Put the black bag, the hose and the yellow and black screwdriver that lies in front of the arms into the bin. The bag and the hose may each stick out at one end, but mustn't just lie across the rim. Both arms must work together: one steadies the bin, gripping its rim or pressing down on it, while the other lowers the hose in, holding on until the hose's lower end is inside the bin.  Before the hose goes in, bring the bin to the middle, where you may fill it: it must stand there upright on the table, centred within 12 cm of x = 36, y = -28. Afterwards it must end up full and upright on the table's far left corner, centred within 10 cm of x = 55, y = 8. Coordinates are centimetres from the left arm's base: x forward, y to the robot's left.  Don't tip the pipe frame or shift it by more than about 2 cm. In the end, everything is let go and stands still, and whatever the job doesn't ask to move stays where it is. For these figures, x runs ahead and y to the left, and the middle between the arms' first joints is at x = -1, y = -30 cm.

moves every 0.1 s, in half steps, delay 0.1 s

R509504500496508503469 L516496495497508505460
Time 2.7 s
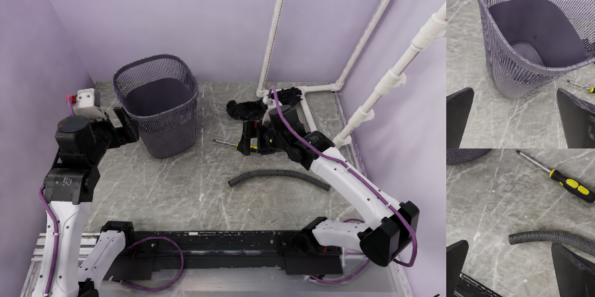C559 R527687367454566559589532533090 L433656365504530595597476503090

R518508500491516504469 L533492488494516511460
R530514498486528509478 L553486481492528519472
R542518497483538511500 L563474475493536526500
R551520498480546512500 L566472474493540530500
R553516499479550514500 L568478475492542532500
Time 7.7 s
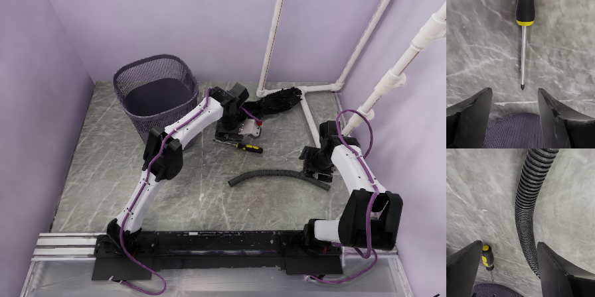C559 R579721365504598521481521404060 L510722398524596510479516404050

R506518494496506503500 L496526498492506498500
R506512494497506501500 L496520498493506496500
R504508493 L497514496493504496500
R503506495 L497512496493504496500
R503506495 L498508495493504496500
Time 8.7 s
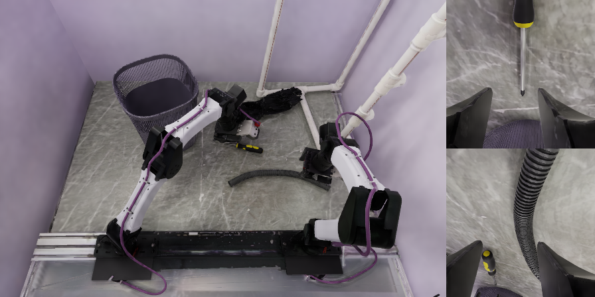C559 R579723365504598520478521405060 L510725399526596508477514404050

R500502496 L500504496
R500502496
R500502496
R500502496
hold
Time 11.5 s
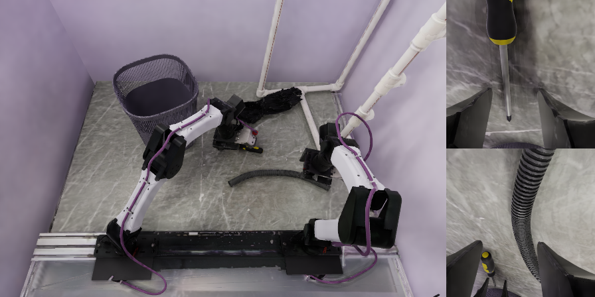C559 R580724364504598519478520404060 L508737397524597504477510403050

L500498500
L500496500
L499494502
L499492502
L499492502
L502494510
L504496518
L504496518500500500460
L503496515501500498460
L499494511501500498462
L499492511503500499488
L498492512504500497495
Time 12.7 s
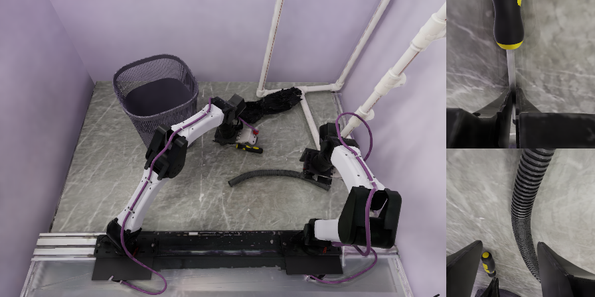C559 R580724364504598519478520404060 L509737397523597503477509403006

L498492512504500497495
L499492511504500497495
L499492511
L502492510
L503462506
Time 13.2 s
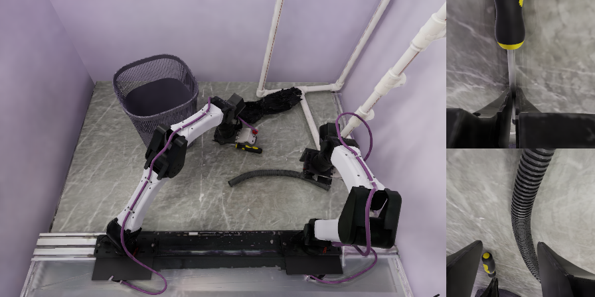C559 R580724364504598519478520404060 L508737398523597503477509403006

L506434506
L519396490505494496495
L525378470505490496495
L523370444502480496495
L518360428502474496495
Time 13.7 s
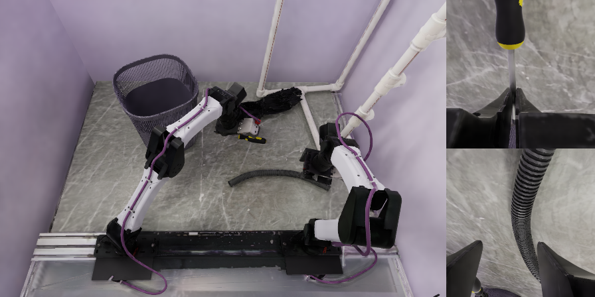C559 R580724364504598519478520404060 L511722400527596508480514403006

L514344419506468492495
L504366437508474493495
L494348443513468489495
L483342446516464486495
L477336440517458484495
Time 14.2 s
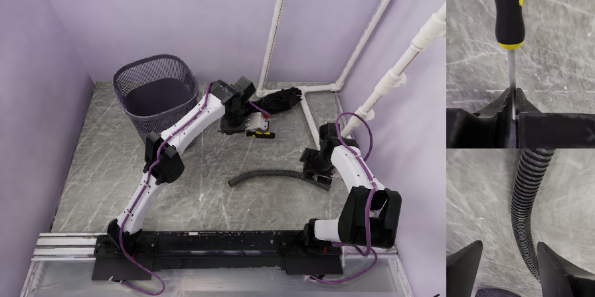C559 R580724364504598519478520404060 L513703390529595514494516401006

L479366450515466485495
L474360447517464482495
L464356449517462480495
L445352450518454478495
L432344448518452475495
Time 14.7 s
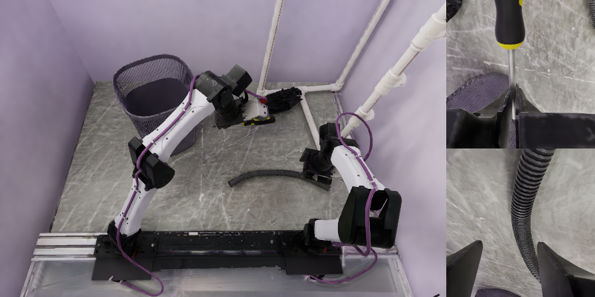C559 R580724364504598519478520404060 L508682383532591526516522404006

L422344454519450472495
L415350459520450470495
L405370470518448471495
L394382482517446473495
L410408495514454478495
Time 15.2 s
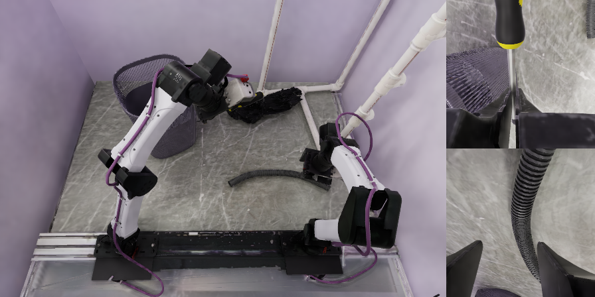C559 R580724364504598519478520404060 L494659376536583542543525413006

L434432501514464482495
L457456500509474487495
L469468499507480490495
L472468501509484491495
L472466501509484491495
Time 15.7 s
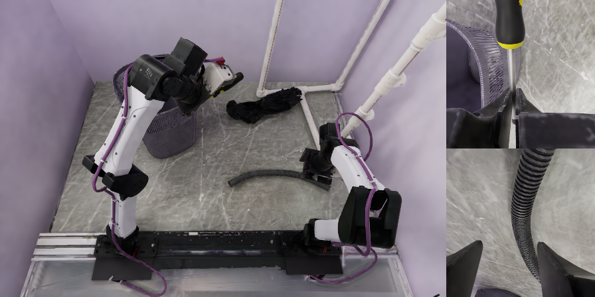C559 R580724364504598519478520404060 L486653377534581549556524421006

L472464501511484492495
L472462501512484490495
L477460501512486490495
L482462500512488490495
L486462497512490490495
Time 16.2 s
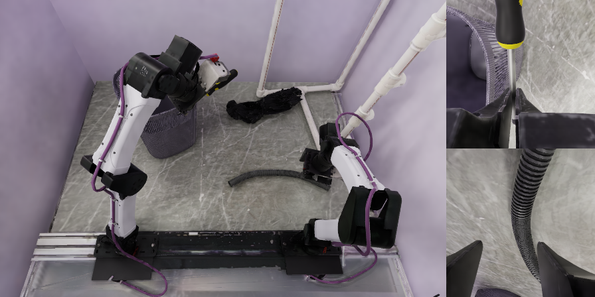C559 R580724364504598519478520404060 L482652378532580550560524423006

L492472498511492492495
L492474498510492494495
L492474498510494494495
L495470502513494493495
L498476504510496494495
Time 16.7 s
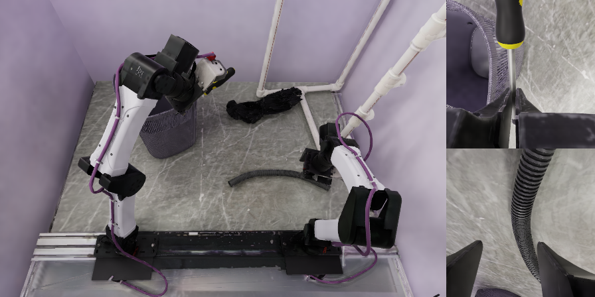C559 R580724364504598519478520404060 L481650377532579552562524425006

L502484505507498495495
L503496506
L505504507
L504506505
L503508504
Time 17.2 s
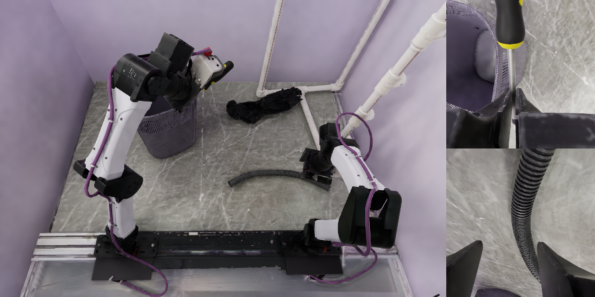C559 R580724364504598519478520404060 L481647377534576555563525427006

L501508503
L502506501
hold
hold
L482504517500494500495
L463508535498488499495
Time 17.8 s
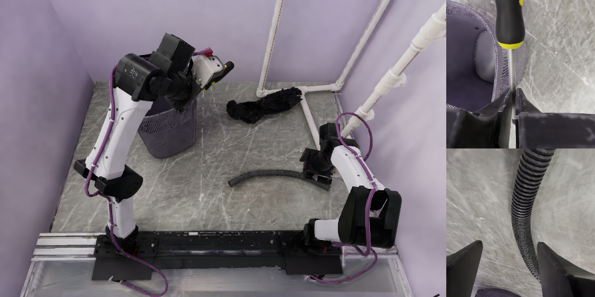C559 R580724364504598519478520404060 L481648378534576555563525427006

L442512553499480497495
L437514559497478496495
L461514543497488496495
L463510539497490494495
L463518544495490493495
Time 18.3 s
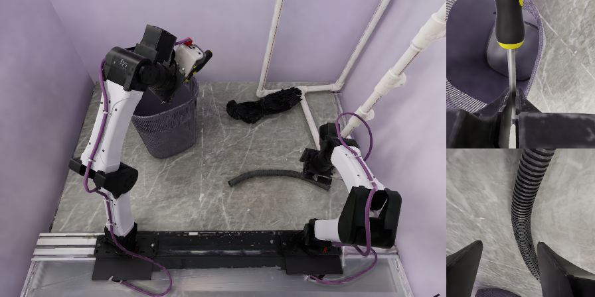C559 R580724364504598519478520404060 L468649387525577559574524438006

L471518537495492493495
L466530539490488493495
L468540535486486492495
L464558533478482491495
L457574534472476492495
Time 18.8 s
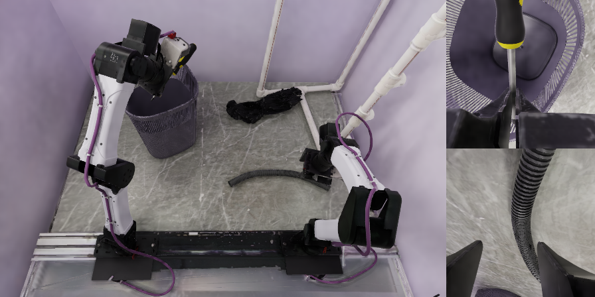C559 R580724364504598519478520404060 L458653394519578559582520447006

L464586526467474489495
L470586518467474489495
L477588513467474489495
L484590509467476489495
L494598506466478491495
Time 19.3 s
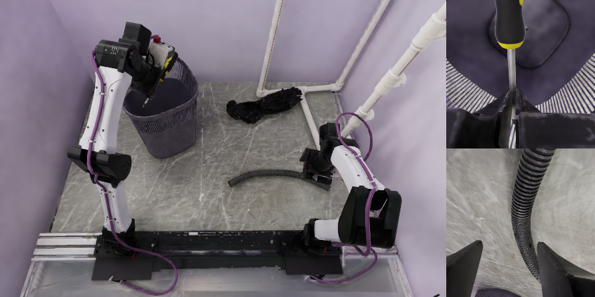C559 R580724364504598519478520404060 L448667398511588547591510460006

L500602504464480492495
L506606501464484495495
L508608498463486496495
L509610491462490498495
L509608491464490499495
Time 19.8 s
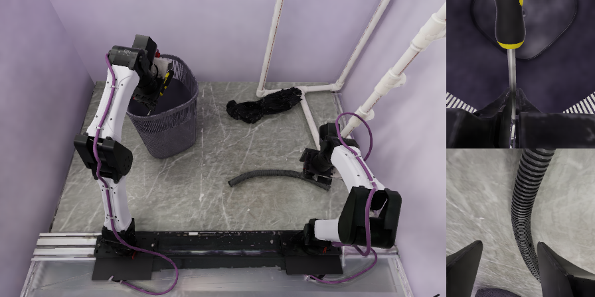C559 R580724364504598519478520404060 L447686399507595529595503469006

L506578492474494498495
L506580489474494498495
L506582489474494498495
L507570488477496497495
L505586487471496498495
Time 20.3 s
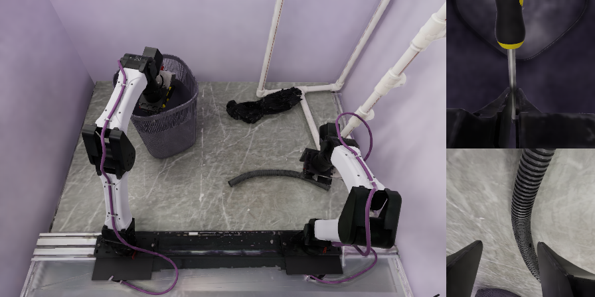C559 R580724364504598519478520404060 L447700400505598518596500473006

L504590484471496498495
L505576482474496498495
L504576480474496498495
L504568480477498497495
L504564480480498496495
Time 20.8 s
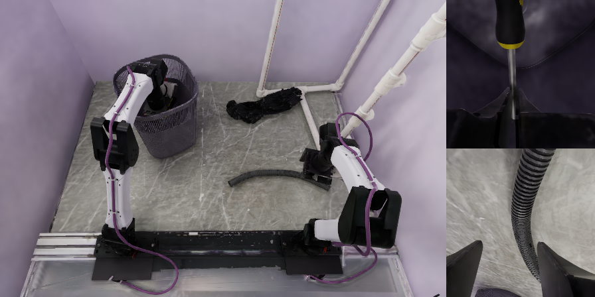C559 R580724364504598519478520404060 L447712400503600509597499475006

L503560477480498496495
L503552477480498496495
L503544477481498497495
L503538477481498497495
L505536473481498497495
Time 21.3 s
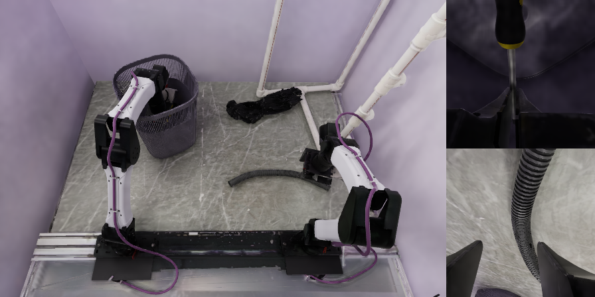C559 R580724364504598519478520404060 L447719400503600505597498476006

L503536472481498497495
L503536472481498497495
L502536471481498497495
L502530474483498498495
L502524474483498498495
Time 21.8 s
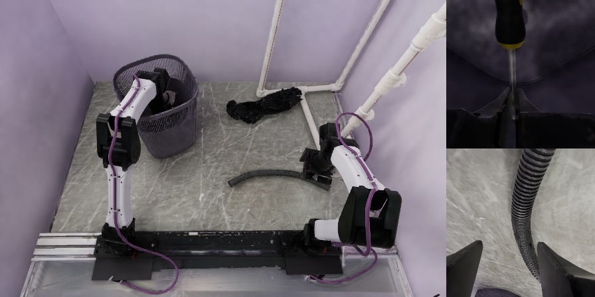C559 R580724364504598519478520404060 L447723400503600503597498476006

L502518474483498498495
L502516474485500499495
L502514474486500497495
L502512474486500497495
L502512474486500497495
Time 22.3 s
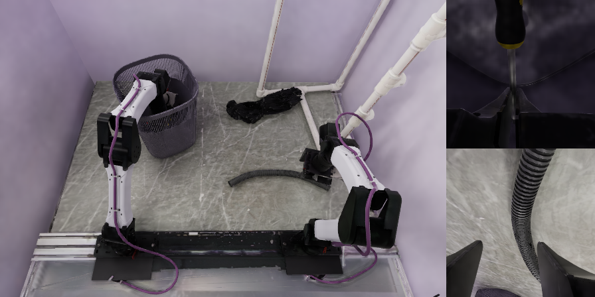C559 R580724364504598519478520404060 L447724400503600502597497477006

L501510476488500498495
L501508478489500499495
L500502484493500501495
L499498493
hold
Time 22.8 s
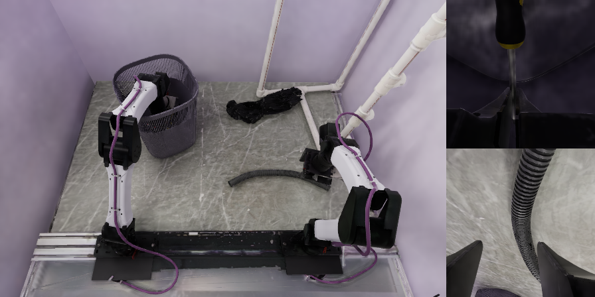C559 R580724364504598519478520404060 L447725396504600495597495477006

hold
L500498504
L502498505
L502498505
L502498505
L502496505
L500496504
